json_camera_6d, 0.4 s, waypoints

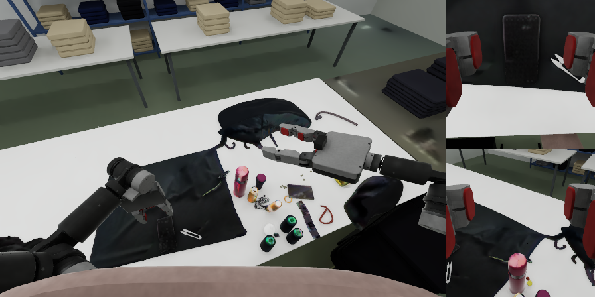R 177 -30 668, -75 -24 62, 61 -63 49, 106. L -300 307 882, 0 61 79, 96 -21 16, 98. Base. Camera 1042, 0 -61 -79
{"right": {"position": [0.177, -0.030, 0.668], "rotation": [-0.274, -0.740, -0.614, 0.607, -0.628, 0.487], "gripper": 0.106}, "left": {"position": [-0.300, 0.307, 0.882], "rotation": [-0.267, -0.764, 0.587, 0.964, -0.212, 0.163], "gripper": 0.098}, "base": [0.000, 0.000, 0.000]}

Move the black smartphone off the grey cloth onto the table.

{"right": {"position": [0.177, 0.022, 0.736], "rotation": [-0.276, -0.741, -0.612, 0.606, -0.628, 0.487], "gripper": 0.106}, "left": {"position": [-0.300, 0.356, 0.947], "rotation": [-0.271, -0.766, 0.583, 0.963, -0.215, 0.164], "gripper": 0.098}, "base": [0.000, 0.000, 0.000]}
